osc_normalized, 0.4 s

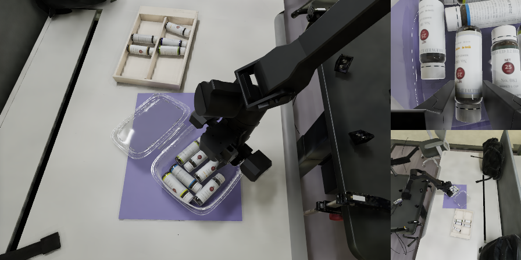R 417 147 28, 32 34 -89, 71 -70 -1, 22. Camera 437 349 577, 5 -45 -89, -100 -7 -2

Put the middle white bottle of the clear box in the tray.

[0.064, -0.043, 0.415, -0.005, 0.003, -0.038, 0.61]
